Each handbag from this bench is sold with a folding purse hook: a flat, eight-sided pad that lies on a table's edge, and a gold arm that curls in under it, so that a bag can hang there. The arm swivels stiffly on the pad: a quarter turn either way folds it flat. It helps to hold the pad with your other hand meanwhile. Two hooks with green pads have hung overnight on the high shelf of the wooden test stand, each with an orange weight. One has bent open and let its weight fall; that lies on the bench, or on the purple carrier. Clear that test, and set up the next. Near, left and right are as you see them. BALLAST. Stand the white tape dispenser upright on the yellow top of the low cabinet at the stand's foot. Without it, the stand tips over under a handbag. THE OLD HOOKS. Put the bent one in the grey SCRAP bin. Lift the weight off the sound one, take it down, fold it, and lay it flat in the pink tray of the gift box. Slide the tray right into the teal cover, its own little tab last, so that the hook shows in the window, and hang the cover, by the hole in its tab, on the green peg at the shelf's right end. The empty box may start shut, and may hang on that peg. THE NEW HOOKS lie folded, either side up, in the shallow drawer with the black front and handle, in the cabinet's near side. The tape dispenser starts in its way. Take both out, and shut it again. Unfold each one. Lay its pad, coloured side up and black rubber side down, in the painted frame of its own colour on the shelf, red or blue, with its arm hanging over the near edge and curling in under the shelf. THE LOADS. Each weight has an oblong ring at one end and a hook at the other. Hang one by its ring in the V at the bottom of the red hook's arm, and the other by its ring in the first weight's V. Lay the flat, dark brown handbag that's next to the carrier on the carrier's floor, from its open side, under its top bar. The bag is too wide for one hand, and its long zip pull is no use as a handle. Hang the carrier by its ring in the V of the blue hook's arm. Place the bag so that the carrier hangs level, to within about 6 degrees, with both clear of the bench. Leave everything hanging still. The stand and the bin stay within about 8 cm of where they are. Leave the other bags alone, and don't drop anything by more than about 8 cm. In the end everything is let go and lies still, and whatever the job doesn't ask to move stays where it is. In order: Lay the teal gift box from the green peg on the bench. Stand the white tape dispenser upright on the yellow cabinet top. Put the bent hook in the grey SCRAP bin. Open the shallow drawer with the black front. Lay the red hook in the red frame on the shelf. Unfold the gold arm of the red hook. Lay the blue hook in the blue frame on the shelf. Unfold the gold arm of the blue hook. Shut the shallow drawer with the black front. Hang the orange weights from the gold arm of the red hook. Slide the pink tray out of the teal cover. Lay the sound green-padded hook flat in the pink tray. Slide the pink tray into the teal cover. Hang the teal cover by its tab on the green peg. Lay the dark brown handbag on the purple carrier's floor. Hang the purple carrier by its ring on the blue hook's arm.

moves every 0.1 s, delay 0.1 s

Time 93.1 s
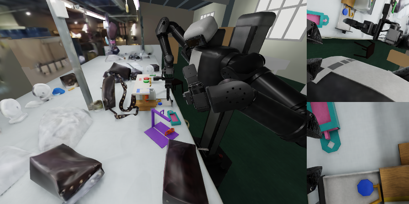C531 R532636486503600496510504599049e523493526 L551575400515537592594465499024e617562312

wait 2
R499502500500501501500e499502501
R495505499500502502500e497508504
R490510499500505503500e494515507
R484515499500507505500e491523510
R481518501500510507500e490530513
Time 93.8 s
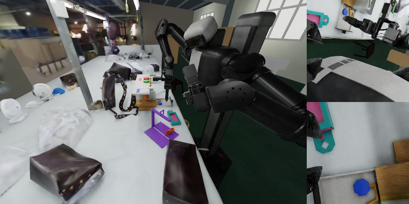C531 R527640486497600497516504599049e521499529 L551575400515537592594465499024e617562312

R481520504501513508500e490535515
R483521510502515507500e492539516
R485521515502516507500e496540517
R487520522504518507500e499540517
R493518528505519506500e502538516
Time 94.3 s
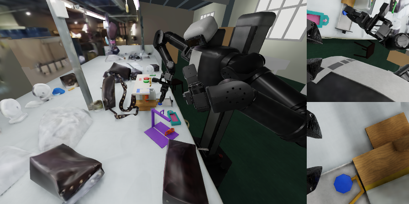C531 R516650495480598506545504589049e519517536 L551575400515537592594465499024e617562312

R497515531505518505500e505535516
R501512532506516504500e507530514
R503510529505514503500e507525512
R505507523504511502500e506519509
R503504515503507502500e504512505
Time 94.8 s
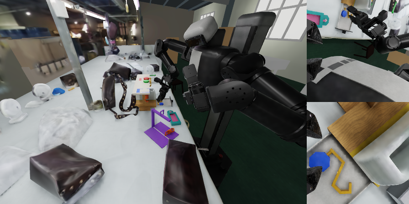C531 R515654509477595519564500576049e520529542 L551575400515537592594465499024e617562312

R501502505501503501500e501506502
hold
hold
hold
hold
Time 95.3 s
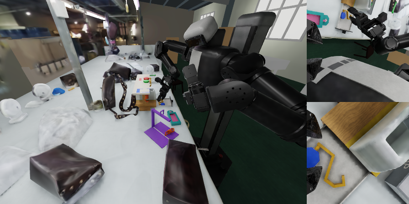C531 R516655510477595521566500575049e521532543 L551575400515537592594465499024e617562312

R504502503500498500460
R508504507500497500460
R512505511500496499460e507499508
R511504511500496499477e508498508
R511505514501497499491
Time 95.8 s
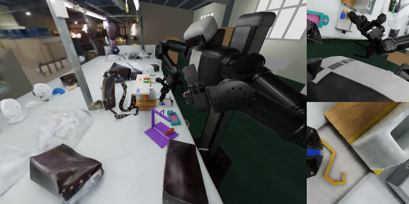C531 R519657513476595519562500578000e522532544 L551575400515537592594465499024e617562312

R510504512500497500500
R508505509
R507505508501498499500
R504506505
R504506504
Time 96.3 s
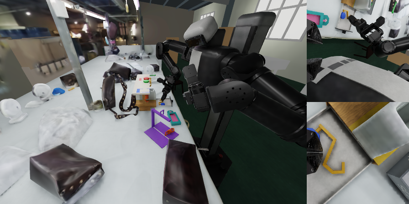C531 R522659517476595518560500580000e523532545 L551575400515537592594465499024e617562312

R502507502
R500507500
R500505500e504507504
R500503500e505505504
R500502505
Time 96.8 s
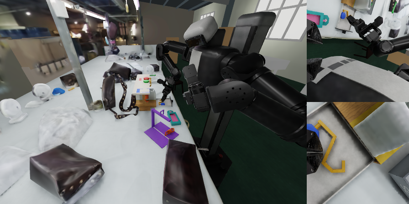C531 R523662518476595518559500581000e524533546 L551575400515537592594465499024e617562312

R499502509
R498500512
R497500513
R497499509
R497499507
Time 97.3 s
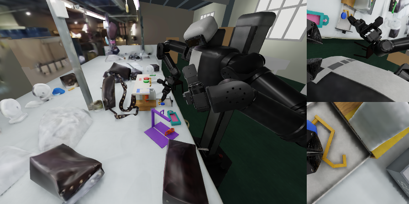C531 R522662521476595518559500581000e526532548 L551575400515537592594465499024e617562312

R499500504
R499500503
R500494501
R500488499
R501490494500500500540
